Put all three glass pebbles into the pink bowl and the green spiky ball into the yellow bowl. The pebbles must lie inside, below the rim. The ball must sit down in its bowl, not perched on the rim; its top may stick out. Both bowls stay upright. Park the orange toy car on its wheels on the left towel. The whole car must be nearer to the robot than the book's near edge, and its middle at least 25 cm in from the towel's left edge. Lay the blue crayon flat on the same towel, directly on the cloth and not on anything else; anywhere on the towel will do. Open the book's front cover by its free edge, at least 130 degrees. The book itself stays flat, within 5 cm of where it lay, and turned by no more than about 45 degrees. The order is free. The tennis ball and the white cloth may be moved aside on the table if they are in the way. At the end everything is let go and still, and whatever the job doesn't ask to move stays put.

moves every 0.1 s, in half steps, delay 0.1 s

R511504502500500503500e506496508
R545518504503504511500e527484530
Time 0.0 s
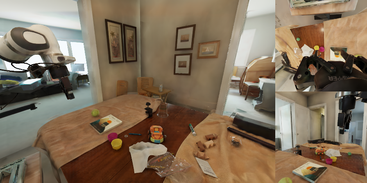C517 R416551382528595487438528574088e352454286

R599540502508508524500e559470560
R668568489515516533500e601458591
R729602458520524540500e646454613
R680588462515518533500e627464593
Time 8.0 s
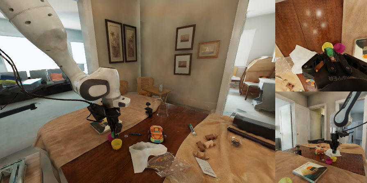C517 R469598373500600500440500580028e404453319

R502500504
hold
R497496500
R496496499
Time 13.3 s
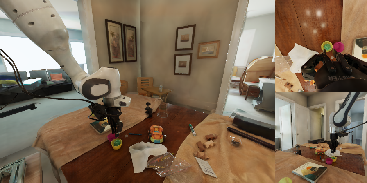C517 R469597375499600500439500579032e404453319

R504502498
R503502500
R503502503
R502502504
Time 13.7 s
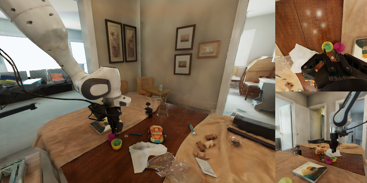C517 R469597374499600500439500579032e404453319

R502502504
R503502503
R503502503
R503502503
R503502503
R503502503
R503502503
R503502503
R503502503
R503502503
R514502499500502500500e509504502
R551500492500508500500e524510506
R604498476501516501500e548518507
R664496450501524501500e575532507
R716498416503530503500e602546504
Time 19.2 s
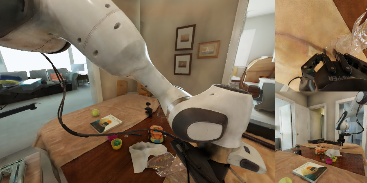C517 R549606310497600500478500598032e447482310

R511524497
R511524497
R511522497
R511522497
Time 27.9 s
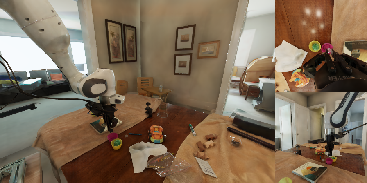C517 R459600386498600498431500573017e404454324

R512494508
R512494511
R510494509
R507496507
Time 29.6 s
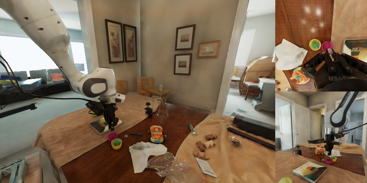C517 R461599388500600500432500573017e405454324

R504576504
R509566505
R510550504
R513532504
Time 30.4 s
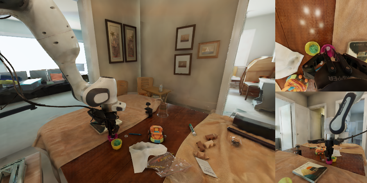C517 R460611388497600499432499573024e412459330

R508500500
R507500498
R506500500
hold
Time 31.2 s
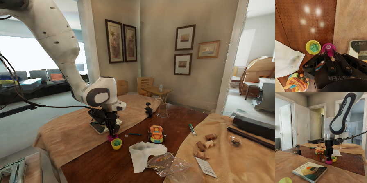C517 R462611388500600499432500573023e412459330

R500462497
R498446496500500500510
R495434493500500500510
R491444489499500501507
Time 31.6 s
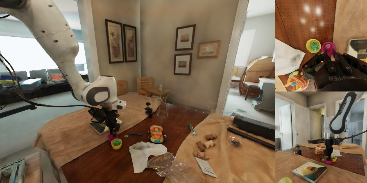C517 R463608389501600500432500573029e411458329

R485458486
R481474485
R481484485
R480486487
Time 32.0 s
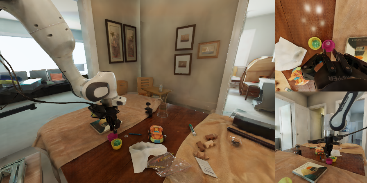C517 R463604389502600500432501573032e408456327

R481486488
R484486491
R488488495
R493492496
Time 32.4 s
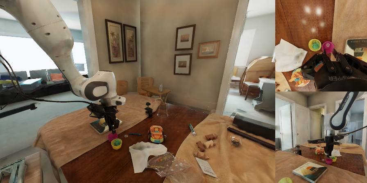C517 R462603388501600499433501574032e407456326

R498496496
R503500497
R504504498
R504504501
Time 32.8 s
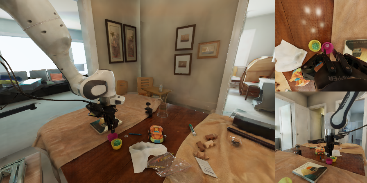C517 R461602387500600499432500574032e406455325

R502504504
R502504504
R502504504
R502504504
R503504503
R503504503
R503504503
R503504503
R503504503
R503502503
R504500504
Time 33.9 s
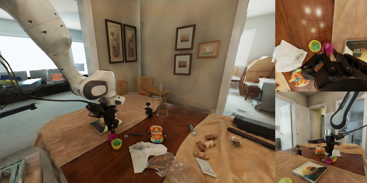C517 R461602387500600499432500573032e406455325

R504500504
R504500504
hold
hold
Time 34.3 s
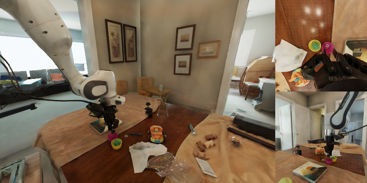C517 R461602388500600499432500573032e406455325

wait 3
R523504513e515508511
R575514539501504501500e548532533
R625526559501508501500e577556555
R635534554499508501500e583564560
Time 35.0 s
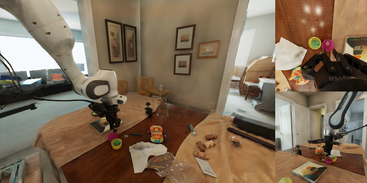C517 R466602391501600501433500574032e408457327

R598536536497504503500e566554550
R553530519
R517516511
R502502504
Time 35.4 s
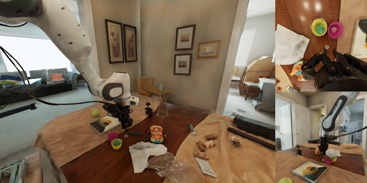C517 R480607396501600501435499576032e417463333

R497494500
R494494497
R494494497
R494496497
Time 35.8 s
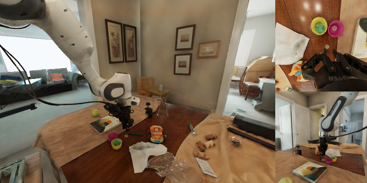C517 R481607397500600501435499576032e418464334

R497496497
R498496496
R501496496
R500496497
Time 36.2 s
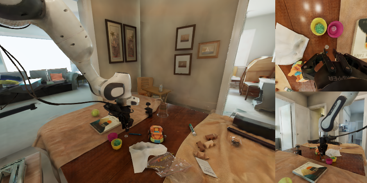C517 R480607397499600500435500576032e418464334

R500496497
hold
hold
hold
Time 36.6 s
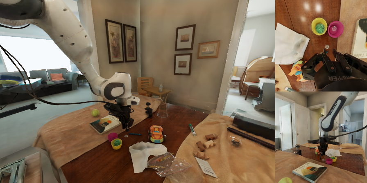C517 R480606396500600500435500576032e418464334

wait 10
R500506500
R501512501
R501518501
R503522503
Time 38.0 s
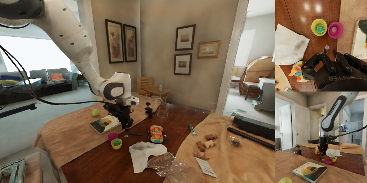C517 R480607396499600500435500576032e418464334

R506528505
R507532507
R510536509
R512538511
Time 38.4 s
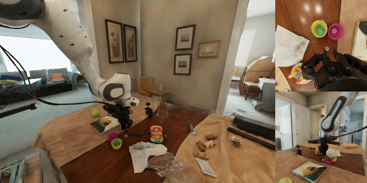C517 R479608395498600499435500576032e418464334

R512538511
R513538512
R515538514
R515538514
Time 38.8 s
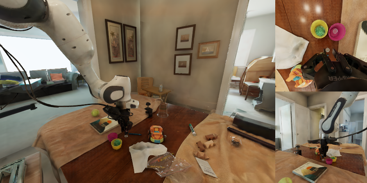C517 R479611395498600499435500576032e419466335

R515538514
R516538515
R516532515
R518526516
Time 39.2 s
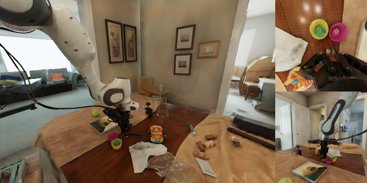C517 R478614395498600499435500576032e420467336

R518520516
R518518516
R518516516
R518518516
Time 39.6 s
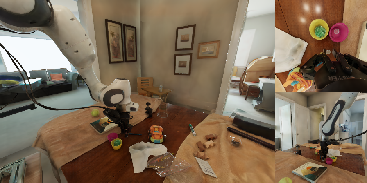C517 R479615395498600499435499576032e421468337

R516520515
R513520509
R509516505
R506510503
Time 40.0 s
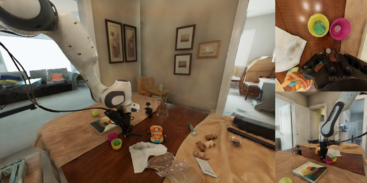C517 R480617396499600500435499576032e422469338

R504508501
R503506500
R503506500
R501506499
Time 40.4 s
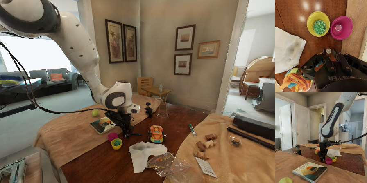C517 R480618396499600500435499576032e423470339

R500500500
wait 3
R500498500
hold
R501498499500500500467
R501498499500500500467
R501498499500500500470
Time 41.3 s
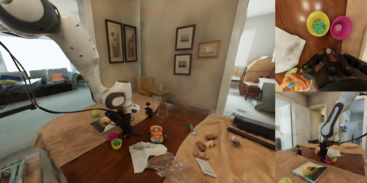C517 R481618397499600500435499576025e423470339

R499498499500500500480
R499498499500500500482
R499498499500502500482
R499498499500502500482
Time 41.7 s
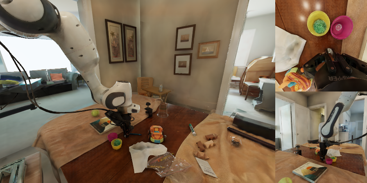C517 R481618397499600500435500576018e423470339

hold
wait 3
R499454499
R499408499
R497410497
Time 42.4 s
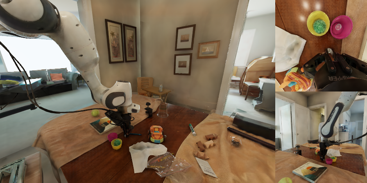C517 R481617397500600501435500576018e422470338

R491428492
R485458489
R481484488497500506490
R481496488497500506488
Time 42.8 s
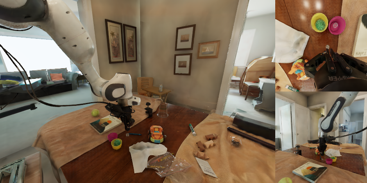C517 R483607398502600501435500576008e419465335

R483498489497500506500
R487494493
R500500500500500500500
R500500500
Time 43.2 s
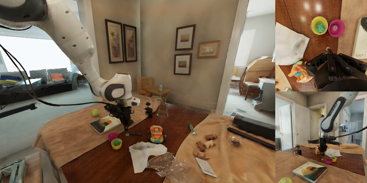C517 R481608396500600500435500576000e419465335

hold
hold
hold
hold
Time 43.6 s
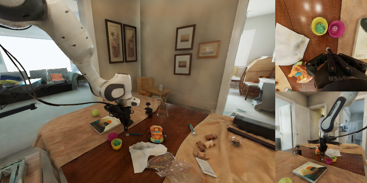C517 R481608396500600500435500576000e419465335

R503500503
R504506504500500500533
R507510507500500500533
R507516510500500500530
R509522511500500500521
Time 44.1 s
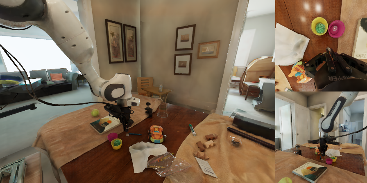C517 R481608396500600500435500576017e419465335

R512526514500500500511
R512532517
R515534519
R518534522
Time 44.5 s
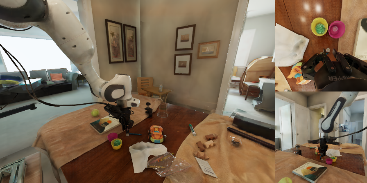C517 R480609396499600499435500576033e419465335

R521536525
R519536523
R518536522
R515538519
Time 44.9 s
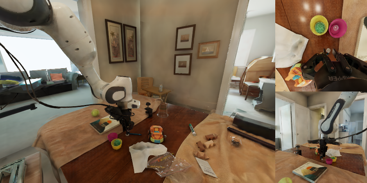C517 R481612397499600499435500576033e421467336

R515538519
R513532518
R515526516
R515520516
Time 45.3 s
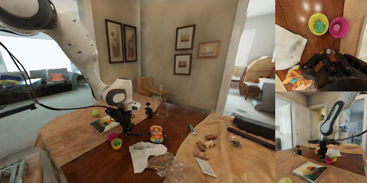C517 R481615397499600499435499576033e422469337

R515518516
R515516516
R515518516
R512520514
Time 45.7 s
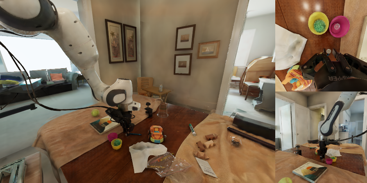C517 R482615398499600500435499576033e423469338

R510518509
R507514504
R506510500
R504506498
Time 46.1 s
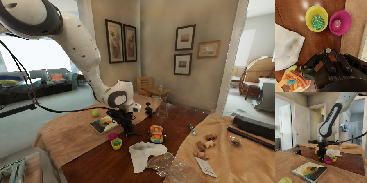C517 R482618399499600500435499576033e424471339

R504506498
R504506498
R503506497
R503508497
R503510497
R503512497
R503514497
R500500500
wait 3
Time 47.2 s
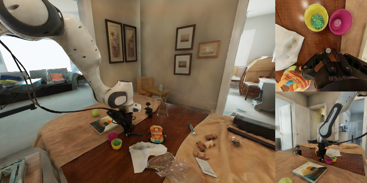C517 R482618400499600500435499576033e424472340

R503498497
R503498497
R503498497500500500467
R503498497500500500467
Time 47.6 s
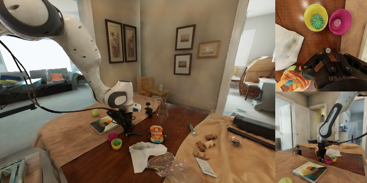C517 R482618400499600500435500576031e424472340

R500498497500500500470
R499498499501500501480
R499498499501500501482
R499498499501500501482
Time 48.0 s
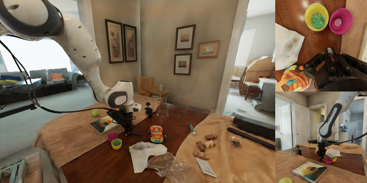C517 R483618400500600500435500576018e424472340

R499498499501500501482
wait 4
R496454499
R494408500
R494410500
R487428496
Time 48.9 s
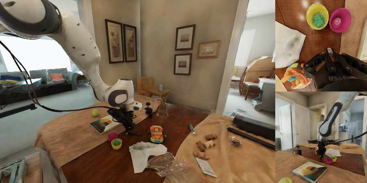C517 R485612400501600501436499577018e423470338

R483458492
R480484489
R481496488496498504490
R483496489
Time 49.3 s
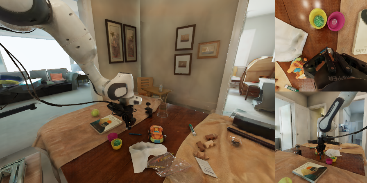C517 R484607401501600501436499577018e420467336

R487494493
R493492496
R497492497
R499494499
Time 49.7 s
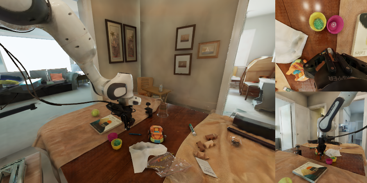C517 R483607400499600500435499576018e420466336

hold
hold
hold
hold
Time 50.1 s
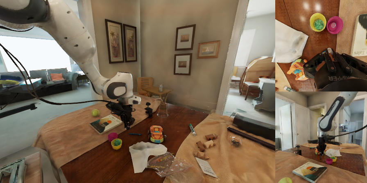C517 R482607399499600500435499576018e419465335

hold
R488498495e493494496
R458492480500498500490e474478484
R418484459500496500490e449456469
R386476441501492499490e426440453
R376472434501492496490e414436445
R396472442503494494490e422446449
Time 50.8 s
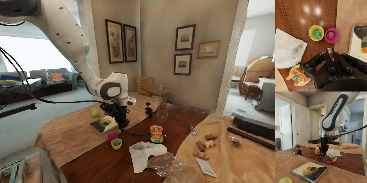C517 R469606393497600498433500574018e414461332

R435478462504496493490e445462463
R470484483505500494490
R493490496505502494490
R503496506505502494490
